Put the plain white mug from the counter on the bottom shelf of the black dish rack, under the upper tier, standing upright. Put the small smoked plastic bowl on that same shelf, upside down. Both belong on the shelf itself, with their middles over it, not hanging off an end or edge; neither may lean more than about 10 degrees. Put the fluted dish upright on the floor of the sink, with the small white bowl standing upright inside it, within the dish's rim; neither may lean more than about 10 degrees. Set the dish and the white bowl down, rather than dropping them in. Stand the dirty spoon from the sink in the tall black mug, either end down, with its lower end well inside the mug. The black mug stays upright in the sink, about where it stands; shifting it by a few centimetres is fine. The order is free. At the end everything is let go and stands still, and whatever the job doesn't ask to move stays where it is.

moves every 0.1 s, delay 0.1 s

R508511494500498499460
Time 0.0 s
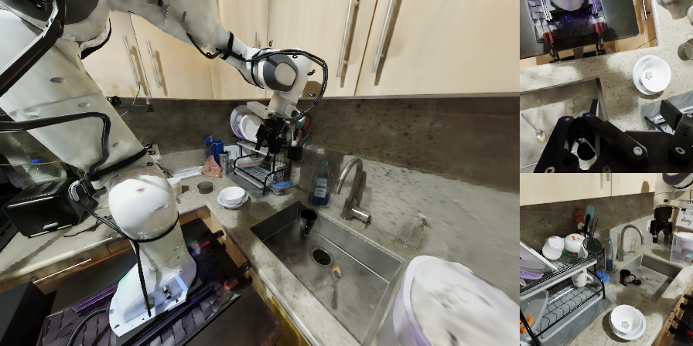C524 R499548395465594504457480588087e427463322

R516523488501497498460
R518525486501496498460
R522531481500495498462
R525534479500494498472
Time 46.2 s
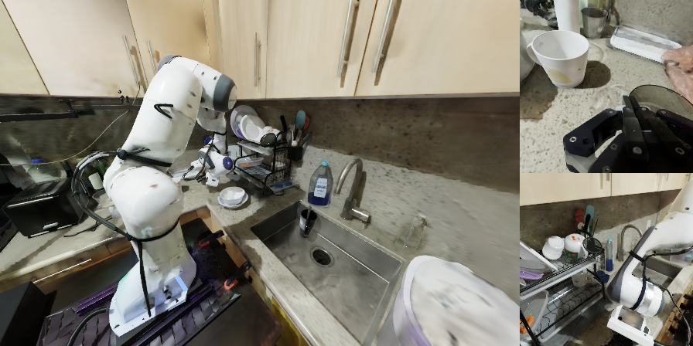C524 R399613476432555549551486585005e453486378

R509477507497485477495
R509481504497485477495
R509484501497486477495
R509486499497487477495
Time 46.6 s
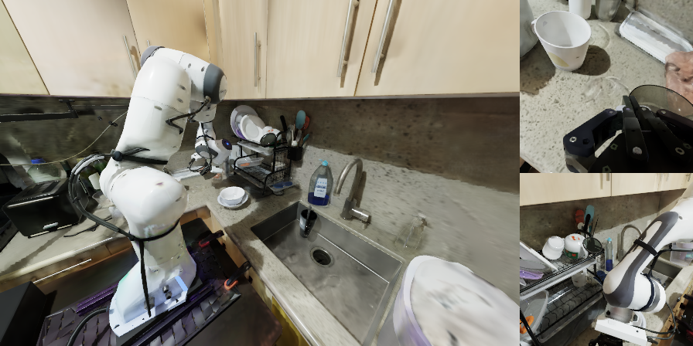C524 R402608480440571537531478593005e446481376

R508487498498487477495
R506489496498488477495
R506490494498488476495
R506491493498489476495
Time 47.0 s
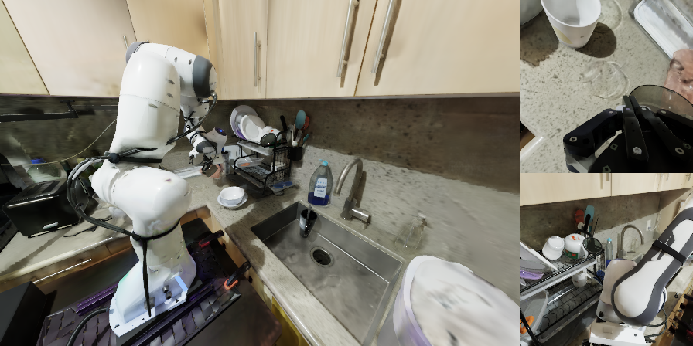C524 R405605482455585528511474596005e439479374

R507492492498489476495
R509491492499489476495
R511491492499490476495
R515490492499490475495
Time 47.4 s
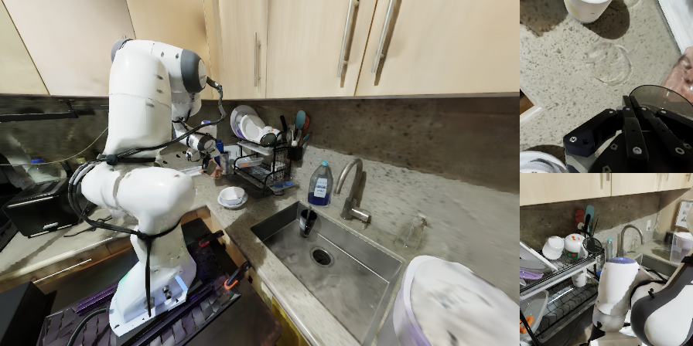C524 R407604482475594524492473596005e432477373

R517490492499491475495
R520489492499492475495
R522489491498493475495
R526488491498494474495
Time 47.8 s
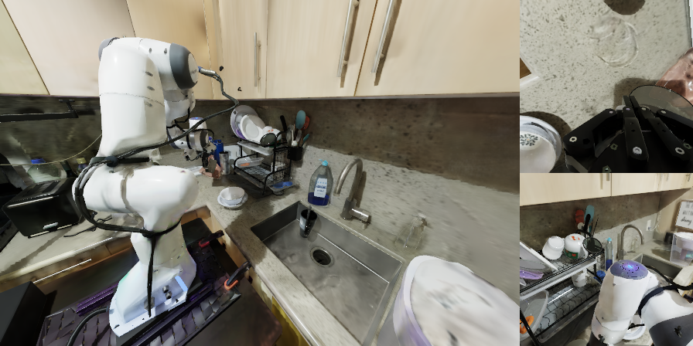C524 R410602483497597525475475593005e427476371

R529487491499494473495
R533485492500495473495
R536485492502496472495
R541485493503497472495
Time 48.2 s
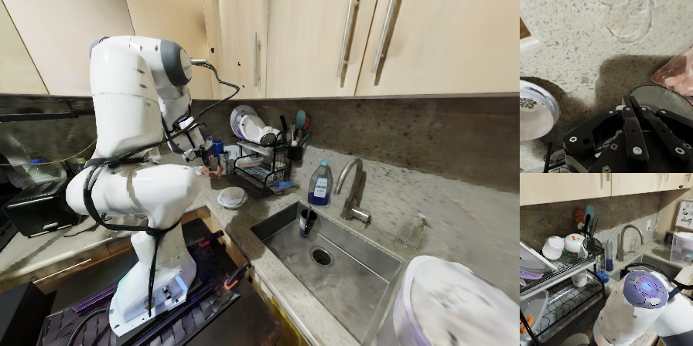C524 R417600484520594529461480590005e423475370

R544485494504498472495
R547487495505498472495
R550488496506498472495
R553491497506498473495
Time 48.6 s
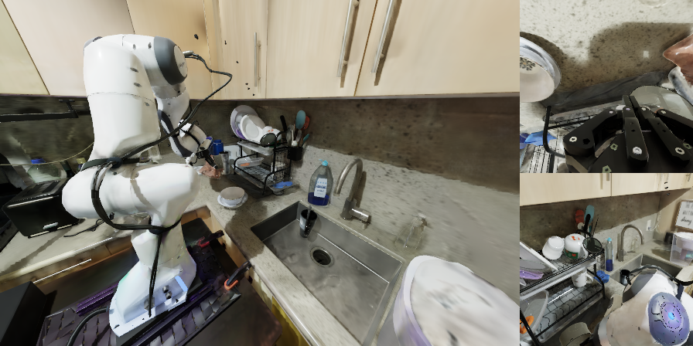C524 R428597485542583537451486586005e420475369

R556495497507498474495
R544498496505499480495
R544500497505499482495
R546500499506499481495
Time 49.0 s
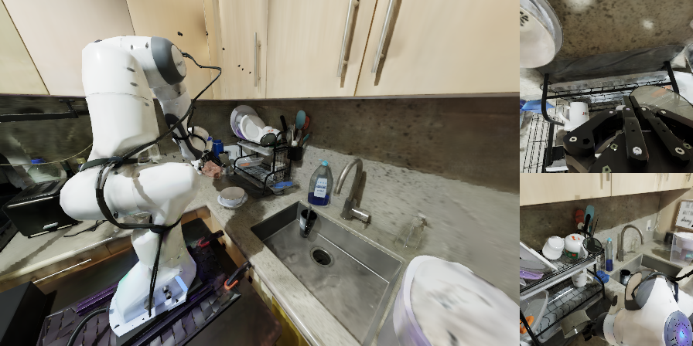C524 R441595486557569545445491583005e419476370

R544499500506499482495
R547501502506500483495
R549501505506500483495
R552500508507500482495
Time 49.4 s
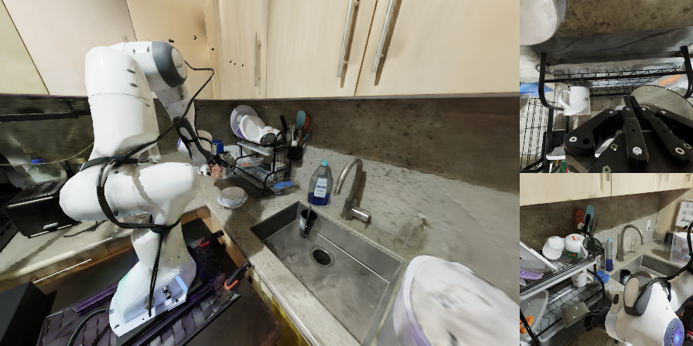C524 R452596487565556551441495580005e419478373

R541499508506500486495
R540500513505500488495
R541500518504501490495
R547500522504501490495
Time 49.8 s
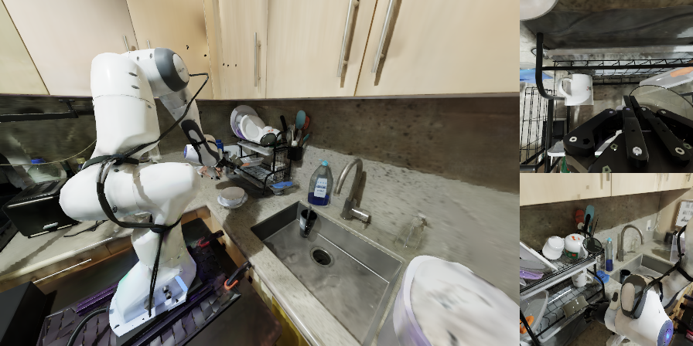C524 R463598490570546555439497579005e418481377

R541500518503501491495
R541502521502501493495
R540503524502501495495
R538503525501501496495
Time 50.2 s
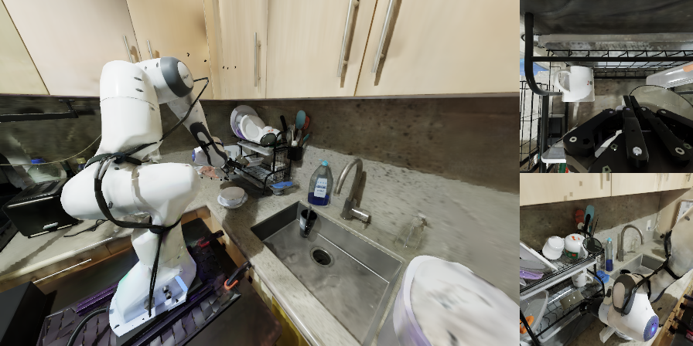C524 R474598495572540557439499579005e419485382

R535504524
R530505521e516515516
R527505519e517514514
R524505518
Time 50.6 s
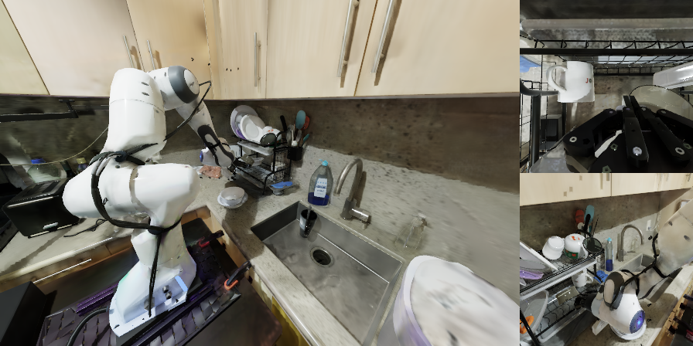C524 R482599501573538557439500579005e422490387

R524504517
R523504517
R523504517
R523505517
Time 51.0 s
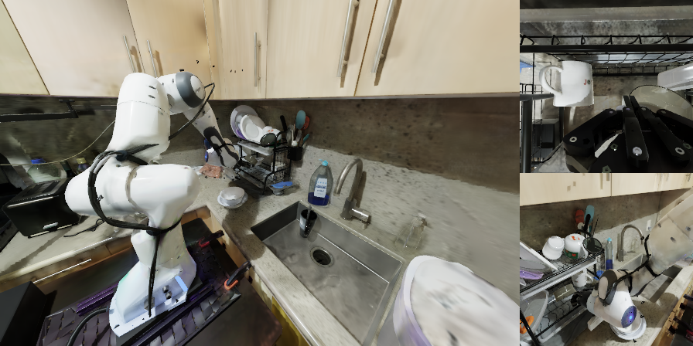C524 R488601505573538557439498580005e425493390

R524506517
R523508516e518515511
R522510516e519516512
R520514514
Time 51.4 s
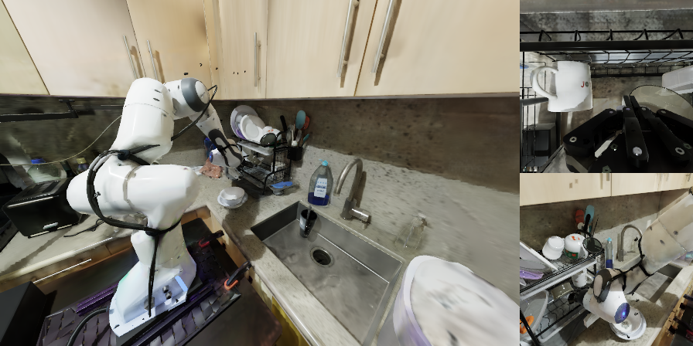C524 R493603509573537557440498580005e427497393

R519516512
R515518510
R511518508
R509516507
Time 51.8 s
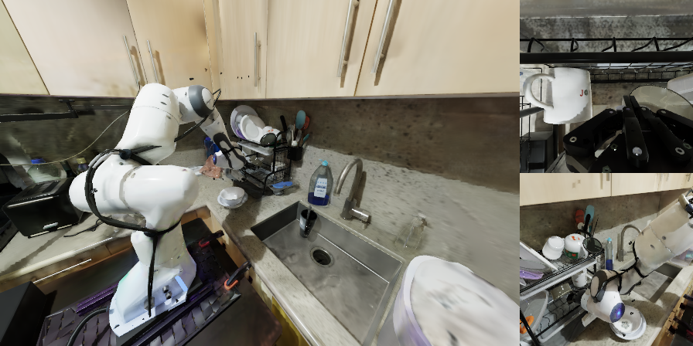C524 R496608511573538556440499580005e431501396

R507513506
R507510505e513508504
R507508504e514507503
R509507503
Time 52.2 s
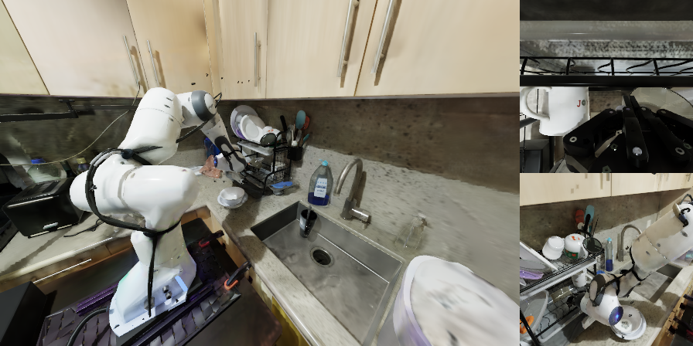C524 R496613512573539557439500579005e431505398

R511505502
R510502502500501497495
R508500502501501497495
R508498502501501497495
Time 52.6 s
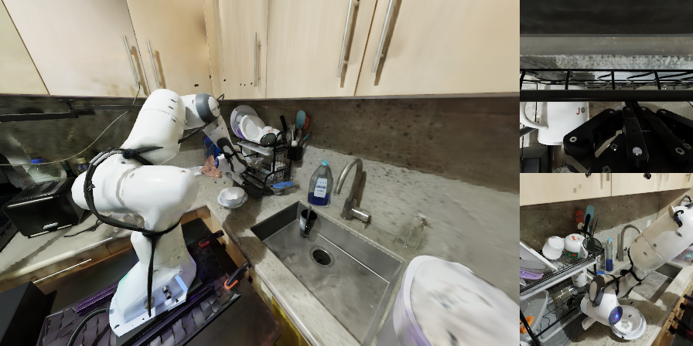C524 R497616513572540557438499579005e434506399

R508496501501502497495
R508495501501502497495
R508495500501502497495
R507497500
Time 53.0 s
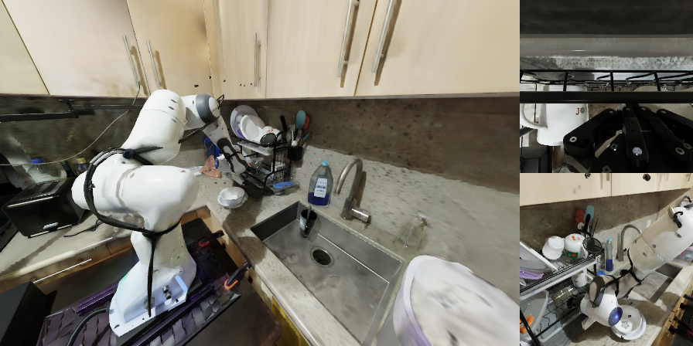C524 R497615513572539557438499579005e434507399

R505499500
R503500500
hold
hold
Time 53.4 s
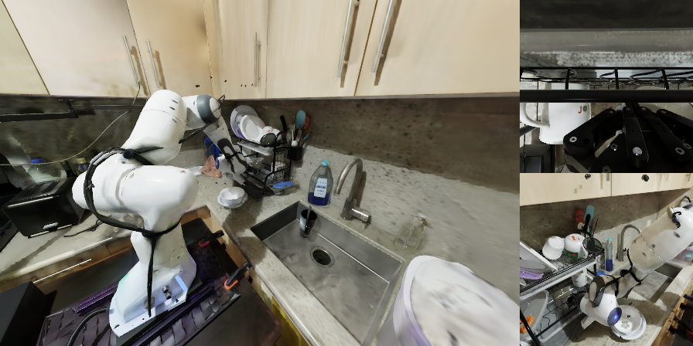C524 R499615513574537556440499580004e434507399

hold
hold
hold
hold
hold
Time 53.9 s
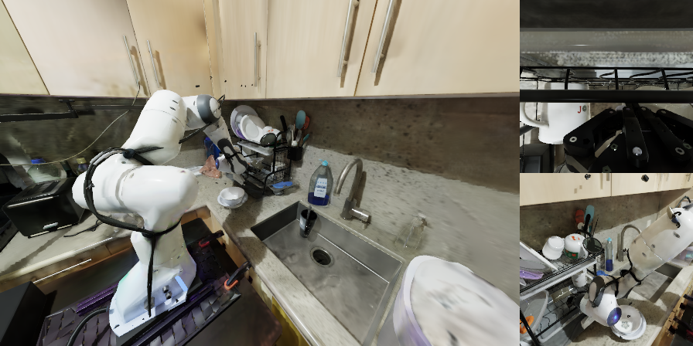C524 R499615513574537556439500579004e434507399

R500499499500500500514
R500499499500500500514
R500499499500500500513
hold
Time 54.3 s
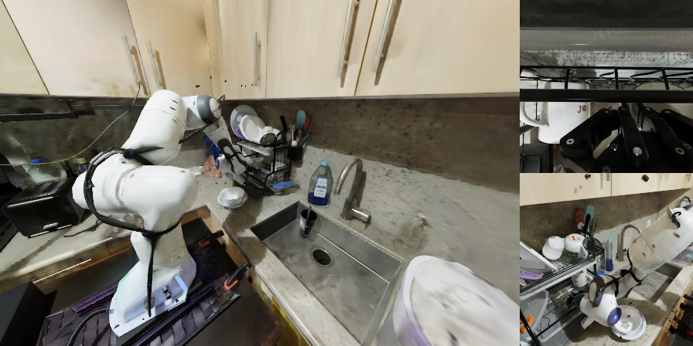C524 R499615513574537556439500579016e434507399

hold
hold
hold
hold
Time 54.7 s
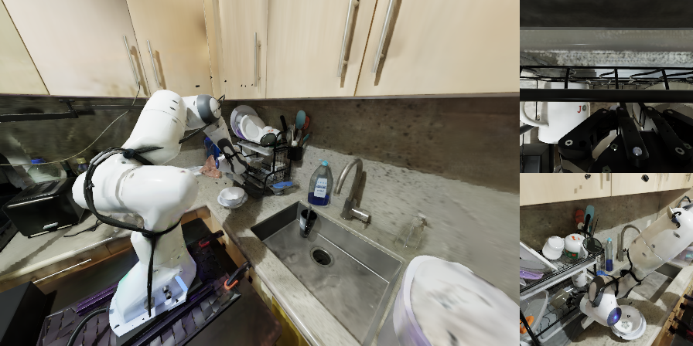C524 R499615513574537556439500579018e434507399

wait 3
R494498495
R489495491
R484493487
R480490484
R478487482e496476486
R478486481e498475485
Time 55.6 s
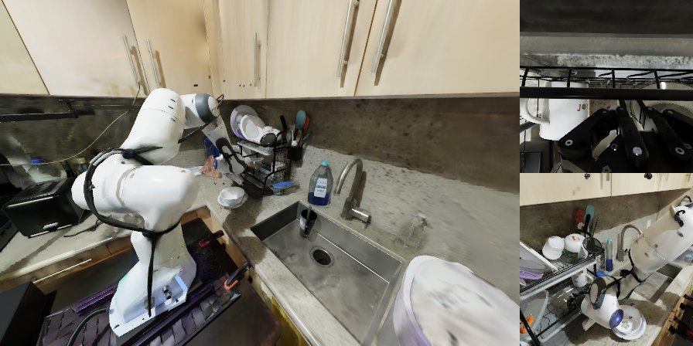C524 R495614512574537557439501579018e433505398

R479486479500501501500
R481486478499500502500
R479485473497499502500
R475484469495498503500
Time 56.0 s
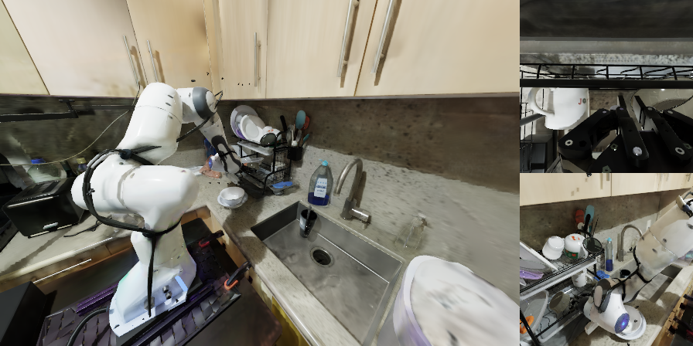C524 R489612508573538557439501579018e432500395

R469484465492496504500
R464485462490494505500
R460494461486491507500
R458503462483488509500
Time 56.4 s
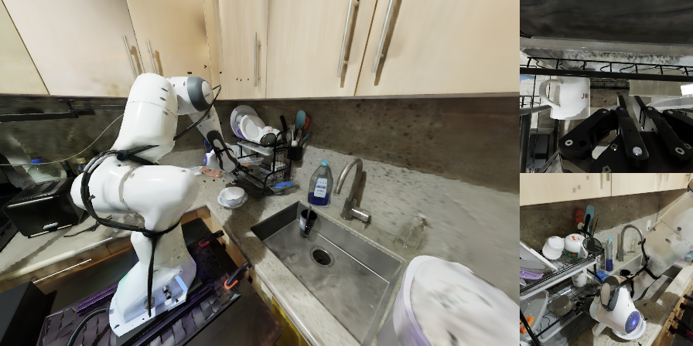C524 R482609501570543557435505576018e431493390

R459514466482485511500e510477478
R461521470482483511500e513485484
R464526476482481512500
R466529480483479511500
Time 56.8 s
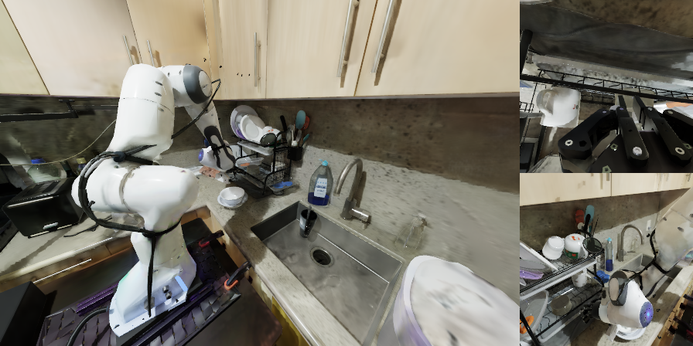C524 R470613494557558558424511564018e432487385

R466530484485477511500
R464530486486477511500
R459529489487476512500
R456528492488476513500
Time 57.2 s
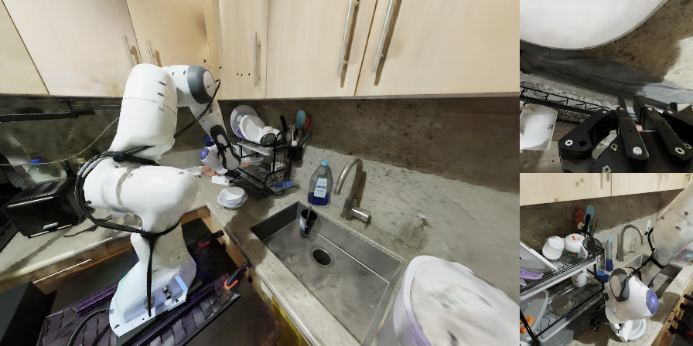C524 R460620488537572559411511544018e436487385

R467521497492483510500
R465516498493485510500
R460512498493485511500
R458509498494486511500
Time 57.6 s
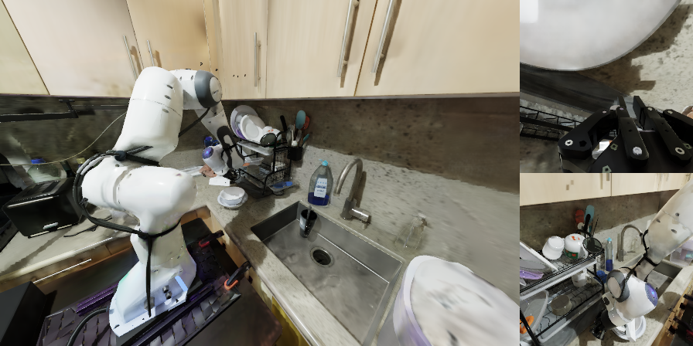C524 R449625486520579558403507524018e440489386

R456504498494487512500
R455500497494488512500
R452497496494488512500
R462498497496491510500
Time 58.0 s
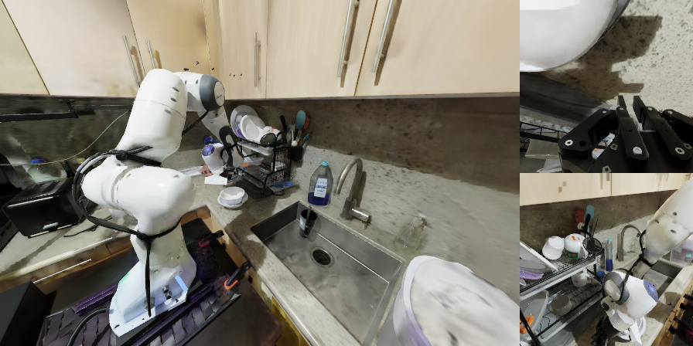C524 R436625485505583556400499510018e442491387

R462495497496492509500e507505503
R461493496496492509500
R457490495495492510500
R464491496496493509500
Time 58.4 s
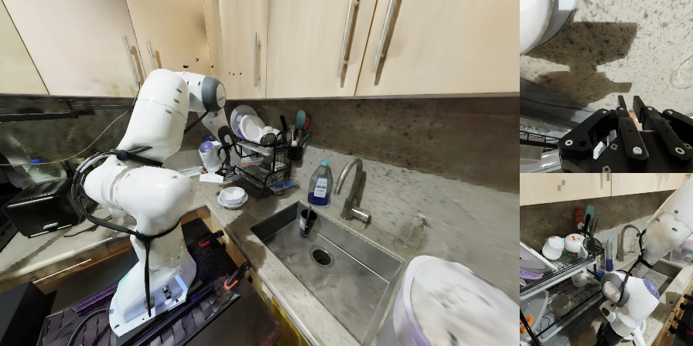C524 R425622484494584553400492500018e443491387

R462488495498494508500
R460486493500495507500
R456483489501495508500
R466485488500496506500
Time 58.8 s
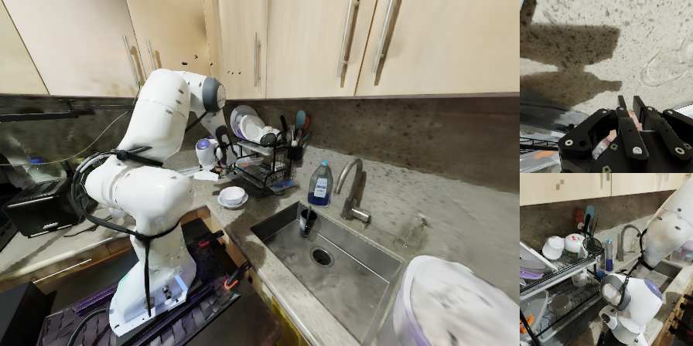C524 R412619484485584552401486493018e443490386

R469485484502497504500
R470483482505497503500
R468482480506498502500
R467480476508499502500
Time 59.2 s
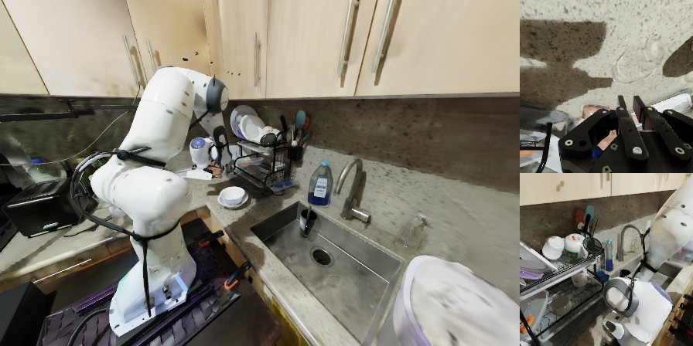C524 R400614481477581554403481487018e446489385

R468480474509501501500
R476484477507502501500
R478484476508503501500e511484478
R478483475509504500500e510485477
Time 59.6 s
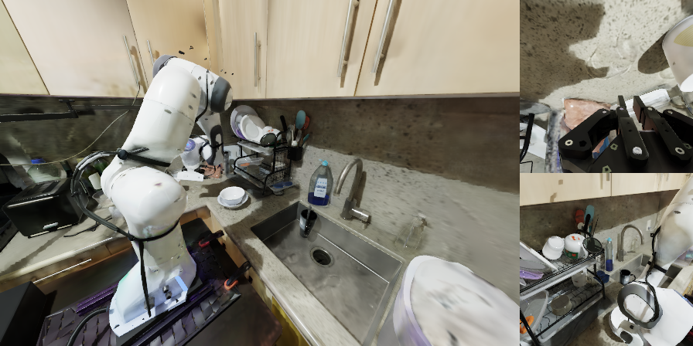C524 R389610476474576560403481482018e450486380

R475482472512504500500
R474484469513504500500
R482489474509504500500
R485489475509504500500
